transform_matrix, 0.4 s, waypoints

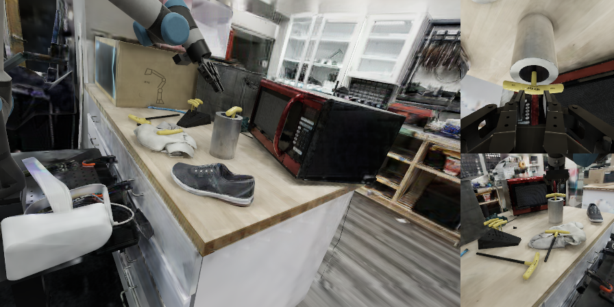R 607 -1 239, 41 -51 -76, 78 62 1, 26. Camera 136 -660 325, 62 69 -37, 78 -60 19
matrix: -0.466 0.785 0.408 0.607 0.596 0.620 -0.510 -0.001 -0.653 0.005 -0.757 0.239; gripper: 0.026

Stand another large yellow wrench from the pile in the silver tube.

matrix: -0.593 0.790 0.156 0.571 0.773 0.613 -0.162 0.051 -0.224 0.024 -0.974 0.129
